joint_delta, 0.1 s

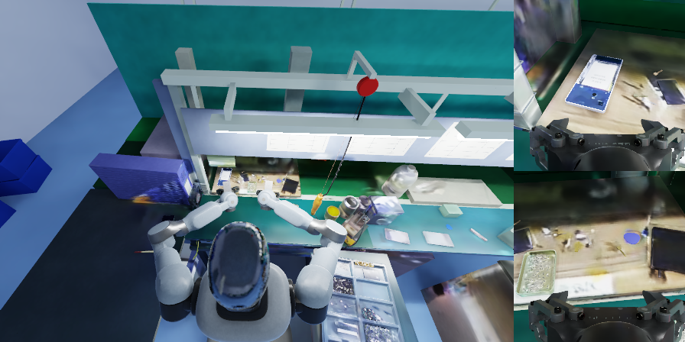R joints -1 61 -42 88 108 -21 71, 658 -108 87, 65 -8 -76, -12 -99 -1, 102. L joints 3 -58 42 -85 -97 14 -66, 697 164 81, 75 16 -64, 21 -98 0, 103. Camera -119 -37 1193, 66 1 -75, 2 -100 1

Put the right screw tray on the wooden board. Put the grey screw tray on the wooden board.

R490451512540524496510501 L533518476441499479439501
